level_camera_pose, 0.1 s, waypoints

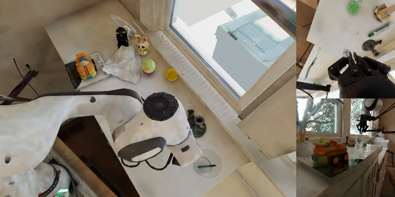R 130 682 151, 30 95 -6, 28 -3 96, 15. Camera 811, 1 89 46, 100 -1 0
R533671288530595494528497596015

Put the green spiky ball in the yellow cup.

R517673293517598495543497590015
